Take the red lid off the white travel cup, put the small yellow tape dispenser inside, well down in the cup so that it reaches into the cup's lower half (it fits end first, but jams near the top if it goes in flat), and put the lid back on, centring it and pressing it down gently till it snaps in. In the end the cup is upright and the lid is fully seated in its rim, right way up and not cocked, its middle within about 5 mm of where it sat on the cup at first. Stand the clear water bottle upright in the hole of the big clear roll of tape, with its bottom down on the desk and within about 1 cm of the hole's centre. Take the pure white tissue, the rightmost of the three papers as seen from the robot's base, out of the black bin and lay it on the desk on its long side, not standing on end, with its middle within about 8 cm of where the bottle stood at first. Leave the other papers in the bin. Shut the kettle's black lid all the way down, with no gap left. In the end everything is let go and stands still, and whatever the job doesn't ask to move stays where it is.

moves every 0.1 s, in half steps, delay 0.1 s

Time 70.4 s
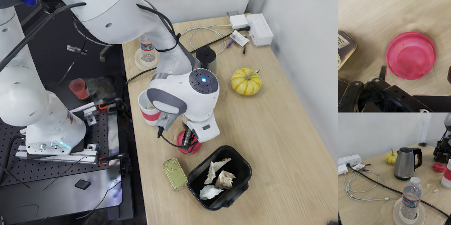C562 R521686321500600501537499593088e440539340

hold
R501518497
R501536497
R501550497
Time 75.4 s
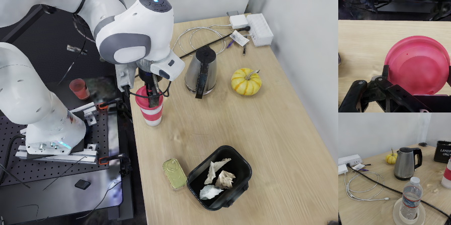C562 R485657346489599496479501598083e395531313

R502502508501502493490
R499500507
R498498505
hold
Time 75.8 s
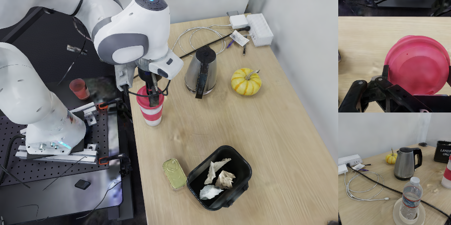C562 R485657347492600496480502598083e394531312

hold
hold
hold
hold
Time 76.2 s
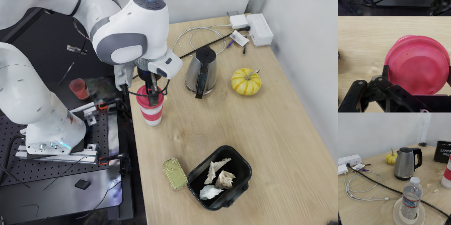C562 R485657347493600497481502598083e393532311

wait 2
R502506499
R502514499
R502520499
R504524498
R504528498
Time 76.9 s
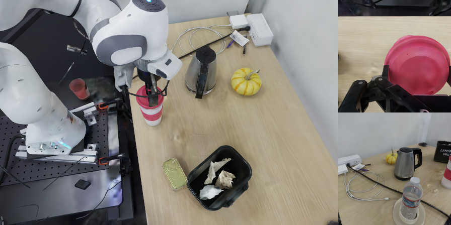C562 R485658347493600497481501598083e394532311

R505528497
R505530497
R505530497
R503524496
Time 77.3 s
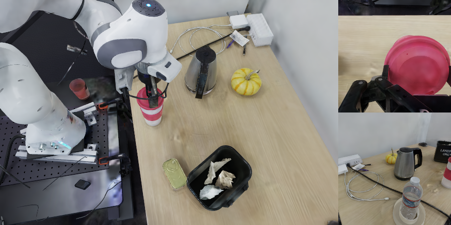C562 R485660348494600498481501598083e395531312

R500522496
R503518496
R504512498
R504512498
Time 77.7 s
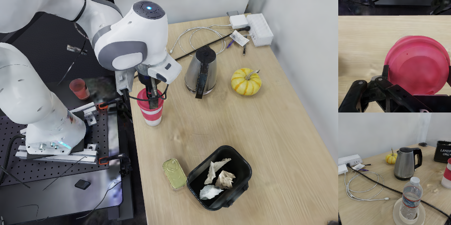C562 R485662347494600497481501598083e397531313

R504512498
R504512498
R503512496
R503506496
R503500496
R503500496498498501514
R503500496498498501506
R503500496498498501506
hold
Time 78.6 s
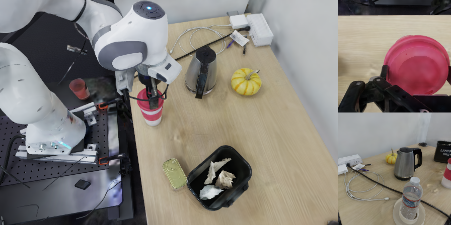C562 R485662347493600497481501598087e397531313

hold
R504498498
R504498498
R504496498
R504496498
R504498498
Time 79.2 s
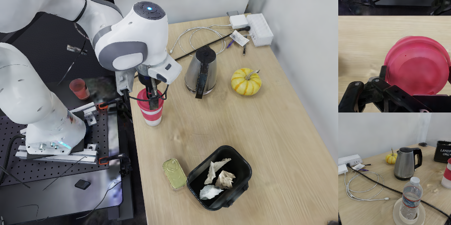C562 R485662347493600497480502598088e397531313

hold
R504472498
R504444498
R525438462498494501494
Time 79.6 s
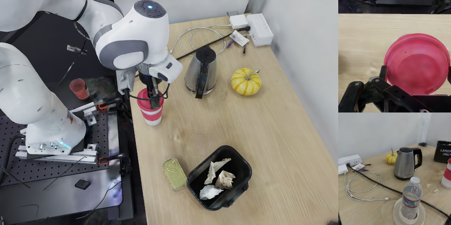C562 R486661347494600496480502598088e397531313

R542440426499490498494
R558458388498484496488
R566476363498482496493
R570488354496480497488
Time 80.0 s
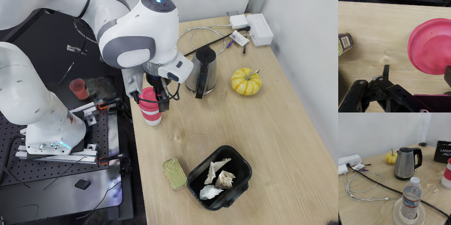C562 R495654337497600495474504596078e396531313

R576498353496480497494
R584502356495480496489
R591506356494478494494
R594508357493478495489
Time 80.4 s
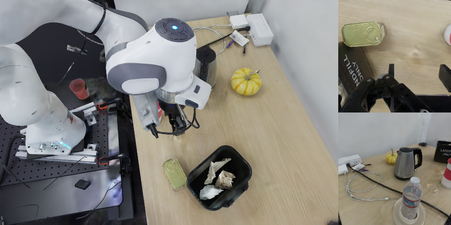C562 R505652315500600493464506593065e400531313

R596508356493478495494
R598508360495480496489
R600508361495480496494
R602506360493480495490
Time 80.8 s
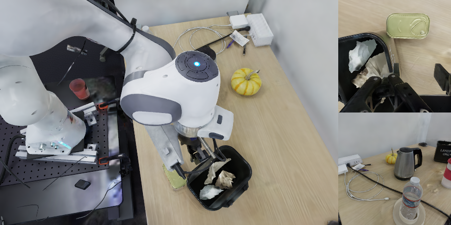C562 R518652293504600492453509588053e412531318

R603506357492478493495
R577506398491486496500
R549508435492492498500
R527506470
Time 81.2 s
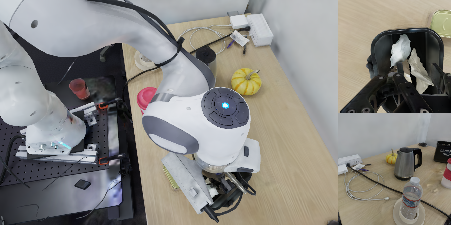C562 R530652276508599490445513582045e428533327

R514502488
R509496495
R507494496504504495500
R504494498
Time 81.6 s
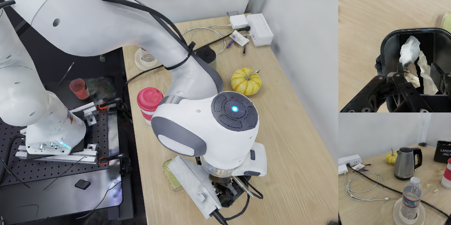C562 R532653273507599488444514581045e433535329

R501496497
hold
hold
hold
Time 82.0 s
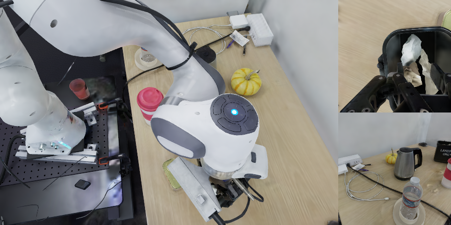C562 R532653273508599489445514582045e433535329

hold
R498526488500498500500
R499554473
R497570470
R497578472496498502500
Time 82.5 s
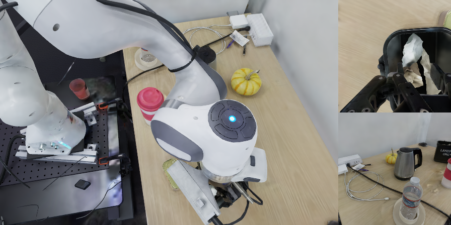C562 R533655271509599490445513582045e435536330

R497574486495498503500
R498566496
R497556504
R497548506
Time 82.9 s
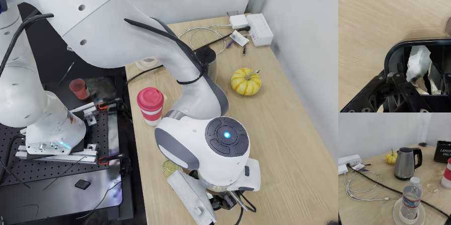C562 R532665269509599489444514582045e442539332

R495542507
R491540509
R493530508
R494520506
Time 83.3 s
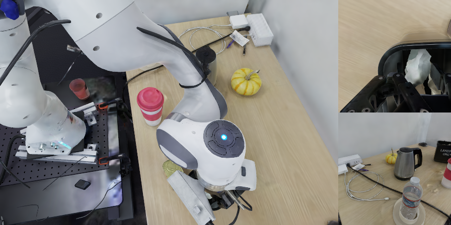C562 R532670269508599488444514582045e445541333

R496512505
R496508505
R496508505
R497508506
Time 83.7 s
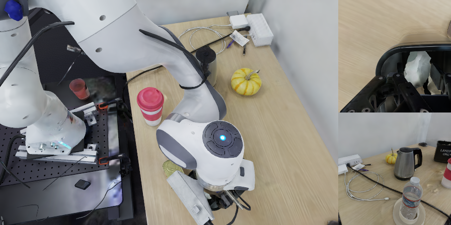C562 R532671269508599488444515581045e446542333

R497508506502498499460
R496508505502500499460
R497504504502500499460
R498500501500500500466
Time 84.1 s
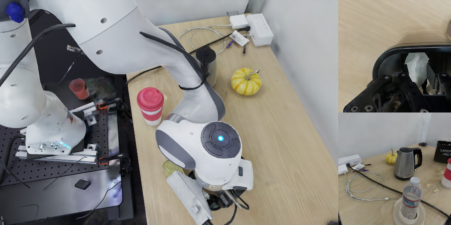C562 R531672270508599488444514581032e446542333

R498474501500500500470
R498446501501500502470
R498396501501500502470
R497352504
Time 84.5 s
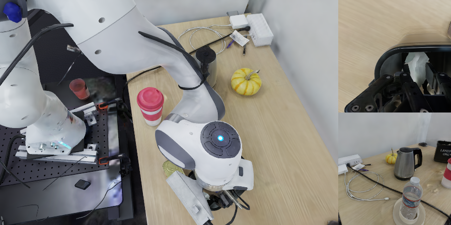C562 R532670269509599488443515581030e444541332

R495322512
R488310516505504502490
R482310514505506502490
R479314511506506503490
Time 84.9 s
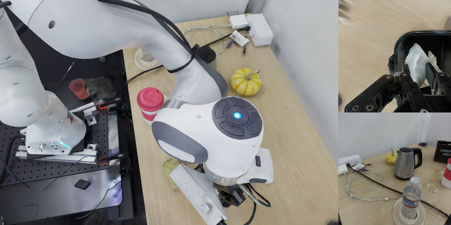C562 R534647269510599487441517579030e431535327

R478368509505508504490
R480422504503508505490
R480468501499508507490
R482494500498508508490
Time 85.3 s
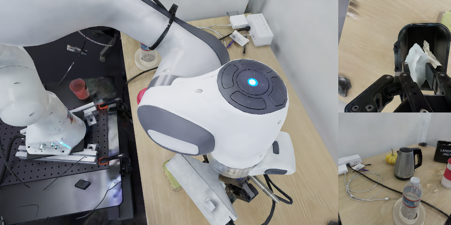C562 R533628270513599491442515580030e418531321

R485498501496508509490
R484498499496506509490
R488496499497506506490
R494494497
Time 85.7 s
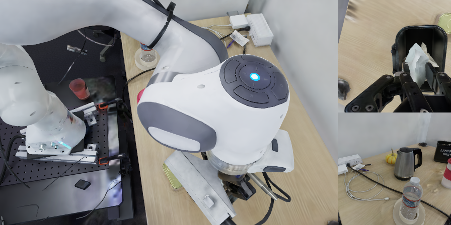C562 R532628270510599489442514580030e418531320

R497492495
R498494496
R499496498
hold
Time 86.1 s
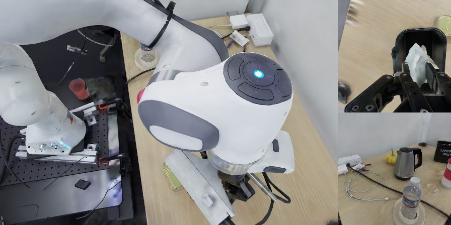C562 R531627270508599488444514581030e417531320

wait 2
R475480547517512502490
R450462590533526503490
R432448629547536502490
R424442651554542499490
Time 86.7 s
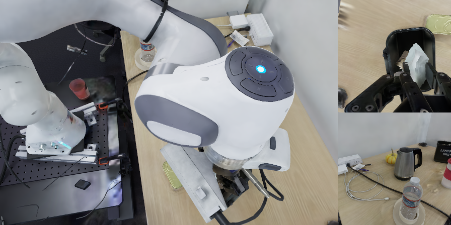C562 R527625276504600495450507587030e413531318

R415464665559544496490
R408488669562546497490
R413542652564548498490
R421586637567552498490
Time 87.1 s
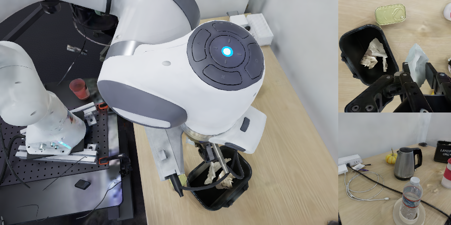C562 R516619297505598520471482594030e398532310

R439626612564552498490
R455652590560554498490
R466664572556554500490
R473666564554552499490
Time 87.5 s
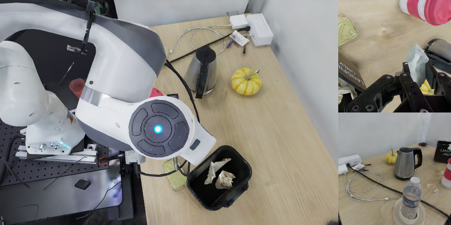C562 R506636314511587549495451587030e390534304

R479668554551550498490
R480672544547550500490
R482670530539546502490
R483668520533544503490
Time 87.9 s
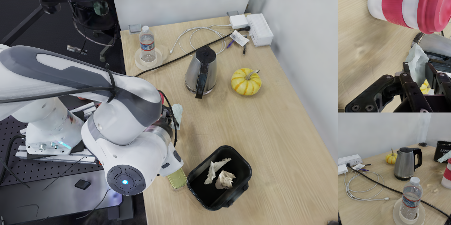C562 R502659326524567570515426566030e397537295

R490636503517532502490
R497604495509522500490
R506574490503516496490
R513558482499512494490
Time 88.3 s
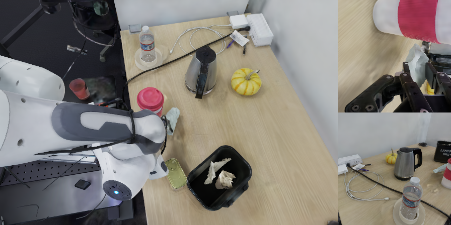C562 R498677331529560575526420554029e409544283

R516538475495510491490
R518524470494510492490
R519516467492508493490e502508490
R518512466490508494490
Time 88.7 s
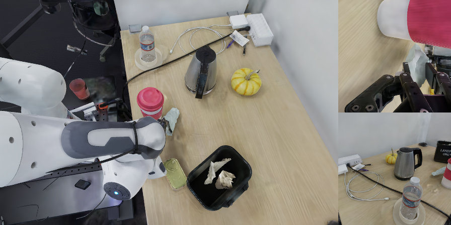C562 R498682332531557576526418551029e411549276

R515510465490508494523
R514508467490508494523
R510508472491506496523
R505506479494504497516
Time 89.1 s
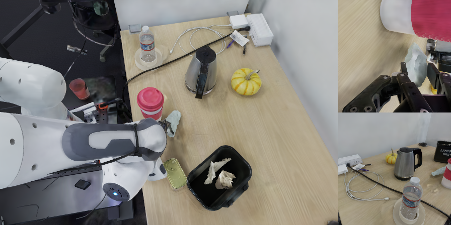C562 R500682330533558574526419552041e411550276

R503504485495504498507
R501504486
R501502488
R501500493
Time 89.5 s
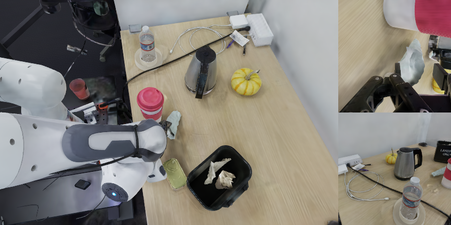C562 R500683329535559573526419553053e411550276

R499500494
R498500496
hold
hold
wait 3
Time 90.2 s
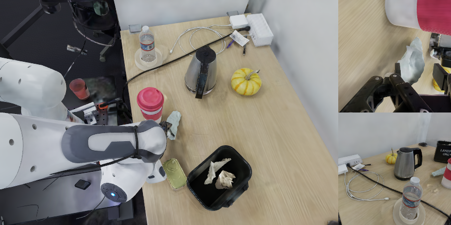C562 R501683328535560572526420554053e410549277

hold
R488474482
R479450464
R472410456
R464384458
R464362474500498509500
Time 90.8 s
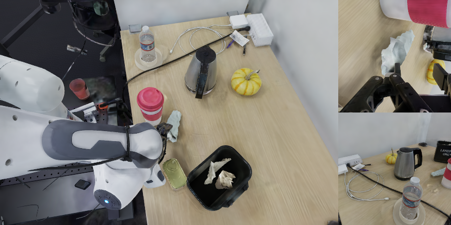C562 R501674322539558572522418553053e404544283

R464354492499498514500
R466398504499496516500e410472582
R472436506500496513500e430492544
R479464507502498508500
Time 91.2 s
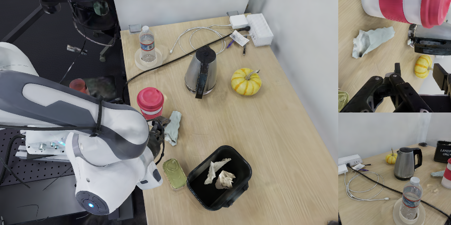C562 R499656319537560571523420555053e393535299

R483480511505500504500
R487484514505498504500
R490486515505498504500
R490484512505498504500
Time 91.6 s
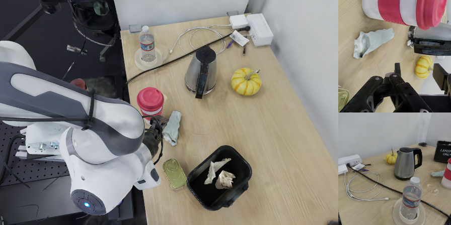C562 R498655319536561571525421556053e390535302

R492486511506500503500
R495488507
R497492504
hold
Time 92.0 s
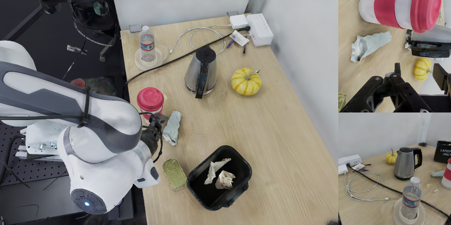C562 R497653320535560572526420554053e388536301

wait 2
R499504498
R499504498
R499504498
R499504498
R499504498
R499504498
R499504498
R499504498
R501504497
R501504497
hold
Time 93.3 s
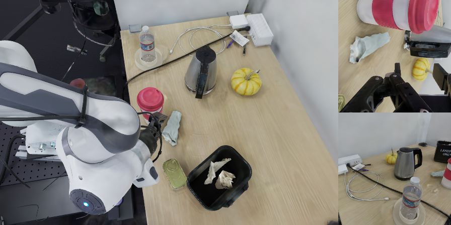C562 R497652321535559572526420553053e387536301

hold
hold
hold
hold
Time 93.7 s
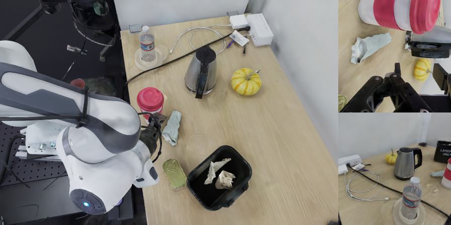C562 R496653320535560572526420554053e387536301

hold
R503498501
R503498501
R503498501
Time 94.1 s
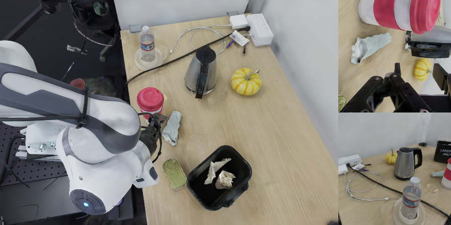C562 R496653320535560572527420554053e387536301

hold
hold
hold
hold
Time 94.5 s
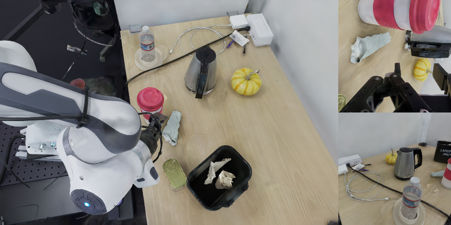C562 R497653320535560572526420554053e388536301

hold
hold
